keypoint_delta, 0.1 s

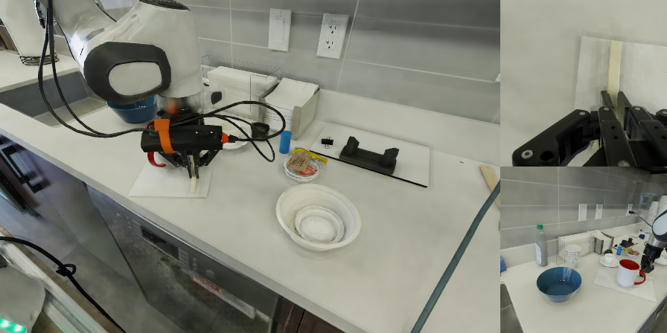R -130 381 454, -2 100 9, -100 -1 -10, 11. Camera 411, 1 62 78, 100 -1 0

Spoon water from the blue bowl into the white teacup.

R505509504491500501513501503
